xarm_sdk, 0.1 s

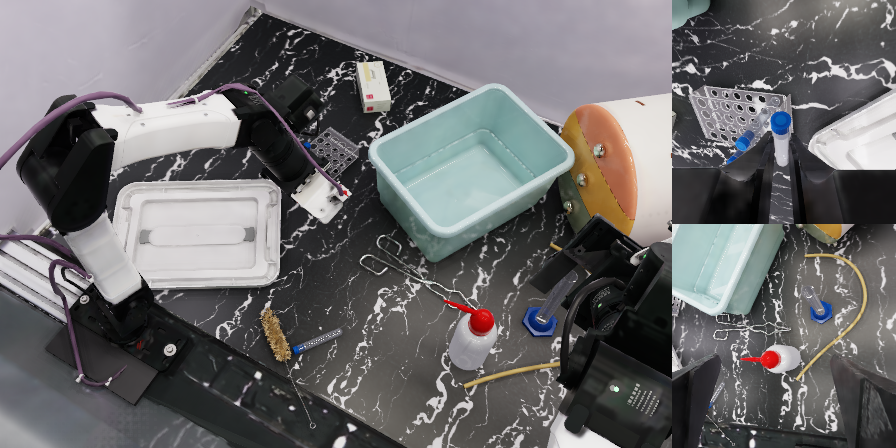R 237 -270 330, 84 16 -53, -2 -95 -31, 89. L 332 175 101, 25 -34 -91, -89 28 -35, 11. Camera -191 -185 975, 46 27 -85, 50 -87 0
right.set_servo_cartesian([236.5, -269.8, 330.1, -149.2, -52.2, -26.6])
right.set_gripper_position(845)
left.set_servo_cartesian([332.3, 174.9, 101.2, -158.7, -13.5, -112.7])
left.set_gripper_position(100)

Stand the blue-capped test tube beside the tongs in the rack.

right.set_servo_cartesian([236.6, -269.8, 330.4, -149.1, -52.3, -26.6])
left.set_servo_cartesian([336.6, 183.6, 110.3, -153.9, -25.9, -107.4])
left.set_gripper_position(0)
